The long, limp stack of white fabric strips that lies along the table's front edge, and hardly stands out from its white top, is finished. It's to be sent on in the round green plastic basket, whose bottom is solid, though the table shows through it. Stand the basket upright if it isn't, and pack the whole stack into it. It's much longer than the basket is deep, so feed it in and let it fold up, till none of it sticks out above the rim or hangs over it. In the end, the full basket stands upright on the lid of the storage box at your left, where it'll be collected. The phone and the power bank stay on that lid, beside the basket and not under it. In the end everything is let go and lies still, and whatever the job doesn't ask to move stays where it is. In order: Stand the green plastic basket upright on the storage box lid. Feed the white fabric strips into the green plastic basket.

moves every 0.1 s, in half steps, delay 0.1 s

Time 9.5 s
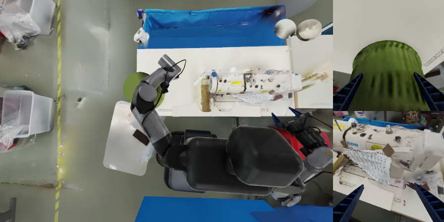C586 R662721263475559577595499532101e640693159 L475754309473595488541500409102e468653271

L487502493
L489502493
L489502493
L489502493
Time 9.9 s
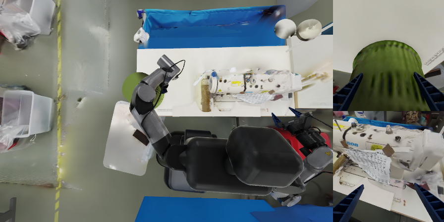C586 R662721263475559577595499532101e640693159 L474754308473595488541501409102e467653271

L489502493
L489504493
L489504493
L487504491
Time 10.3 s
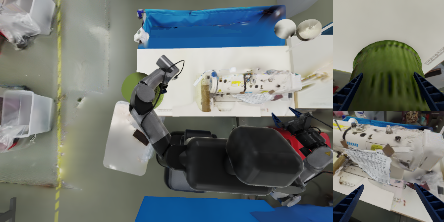C586 R662721263475559577595499532101e640693159 L473754308473596488541501409102e467653270

L485504491
L487502491
L489502493
L489502493
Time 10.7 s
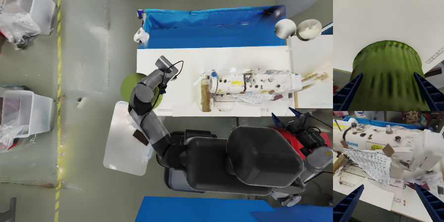C586 R662721263475559577595499532101e640693159 L471754307473595488541501409102e466652269

L491502493
L489502493
L489502493
L489504493
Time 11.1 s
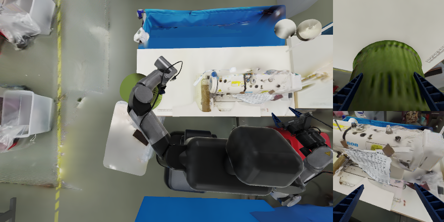C586 R662721263475559577595499532101e640693159 L470754307473595488541501409102e465652269

L489504493
L489502491
L489502491
L489502493
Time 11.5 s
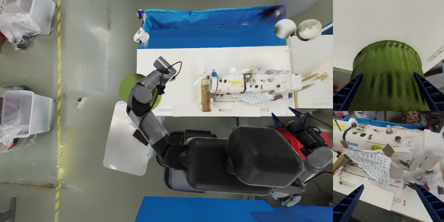C586 R662721263475559577595499532101e640693159 L469754306473595488541501409102e464652268

L489504493
L489504491
L487504491
L487502491
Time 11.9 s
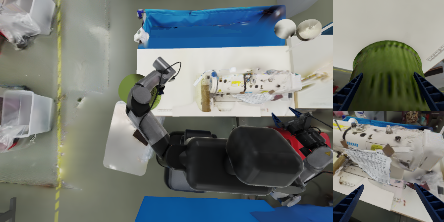C586 R662721263475559577595499532101e640693159 L468754306473596488541501409102e463652268

L489502493
L491502493
L489502493
L489502491
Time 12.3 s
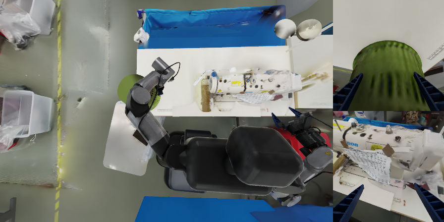C586 R662721263475559577595499532101e640693159 L467754305473595488541501409102e462651267

L489504491
L489504493
L487502491
L487502491
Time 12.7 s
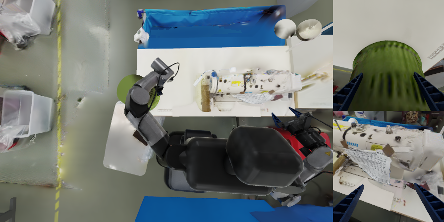C586 R662721263475559577595499532101e640693159 L465754305473595488541501409102e461651267

L491502493
L496502496
L496502496
L496502496
L496502496
L498502496
L498502496
L498502496
L513496493502498498500
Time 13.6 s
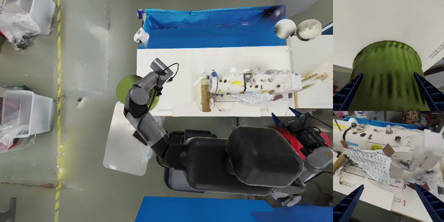C586 R662721263475559577595499532101e640693159 L464754304472595488541500409102e460651266

L529488489508494495500
L568468481521486488500
L598452476530480481500
L601448466532482475500
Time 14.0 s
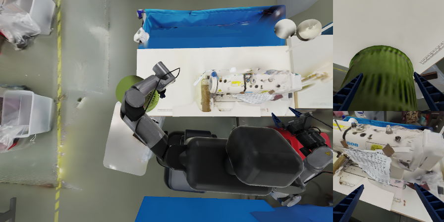C586 R662721263475559577595499532101e640693159 L473751300478597495550507414102e456647263

L590450459529484473500
L569460443525486469500e441478429
L552466433523490466500e433482410
L519480412516492460500
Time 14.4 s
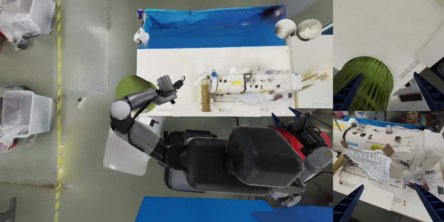C586 R662721263475559577595499532101e640693159 L490742290498599514562512423102e446639249

L504484401514496454500
L476492396512496459500
L462496395512498463500
L440498405516496474500
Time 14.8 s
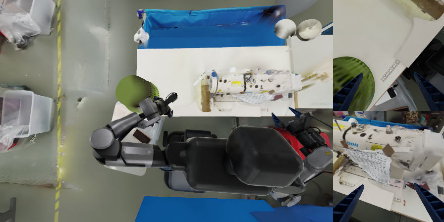C586 R662721263475559577595499532101e640693159 L490739270529592525565501424102e436630222

L427500417517490486500
L413500434522488502500
L394502444523486514500e527450485
L385502457528488523500e518468496
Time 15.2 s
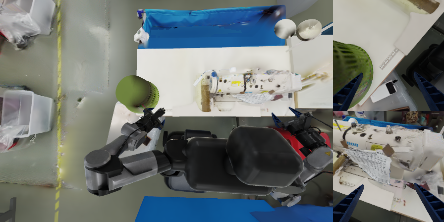C586 R662721263475559577595499532101e640693159 L474738256533585542568510427102e439618205

L380504464529486531500
L376502470531482533500
L381504474531482533500
L383516471529484529500
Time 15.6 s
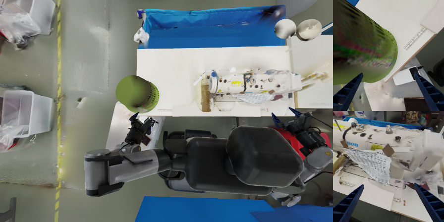C586 R662721263475559577595499532101e640693159 L449738251509576565568542441102e439618207

L385522477529484525500
L390532489528484519500
L395538498529484513500
L404548509529488507500
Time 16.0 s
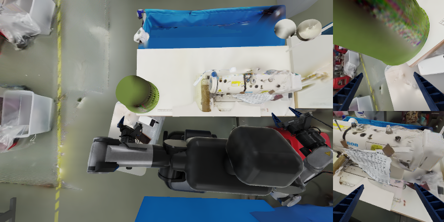C586 R662721263475559577595499532101e640693159 L424742248488559580565565462102e433638214

L411556515526490503500
L432562527525498506500e505614467
L453566533523506508500e516610454
L477570532517514512500
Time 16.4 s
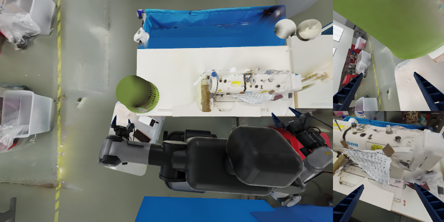C586 R662721263475559577595499532101e640693159 L407754252483543589564573477102e432662212

L504574540512524517500
L525568546510528515500
L535560545506530518500
L529542533503522514500e543568486
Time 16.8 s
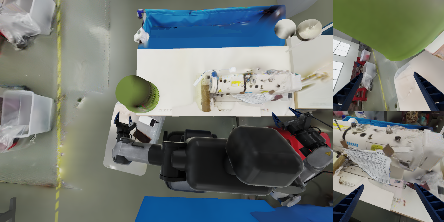C586 R662721263475559577595499532101e640693159 L408769259494535594551582473102e440685207

L520526522503514508500
L503508510
L503500506
L500498504
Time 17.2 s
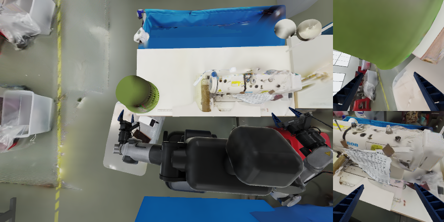C586 R662721263475559577595499532101e640693159 L412774262501534594544585469102e446694205

L498498504
L500498504
hold
hold
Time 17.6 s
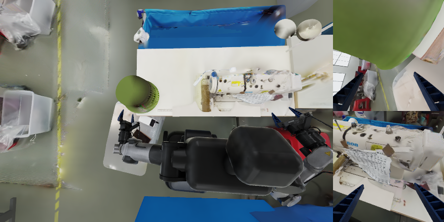C586 R662721263475559577595499532101e640693159 L412774262501534594544584469102e446694205

L498498502
hold
hold
hold
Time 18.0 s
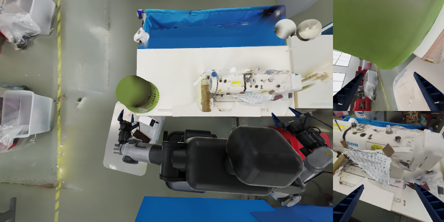C586 R662721263475559577595499532101e640693159 L412774262501533594544585470102e446694205

L501500514
L501498526
L500496544
L502498556500498500500
L502494556504498498500
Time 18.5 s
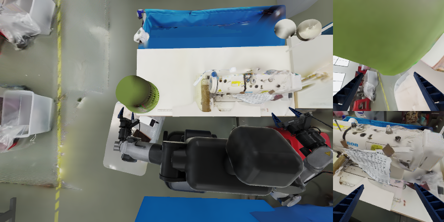C586 R662721263475559577595499532101e640693159 L412774269501533594544584470102e445693208

L501488552506500497500
L501474530512500501500
L501460514518498502500
L500458500520494504500
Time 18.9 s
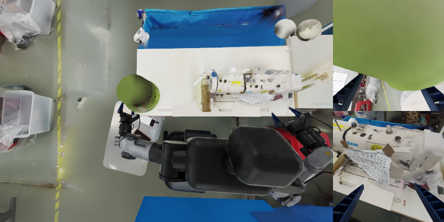C586 R662721263475559577595499532101e640693159 L413770277500527596545586476102e445692212

L502456496522494504500
L502454496524494502493
L502456498524494502493
L502454500524492500493
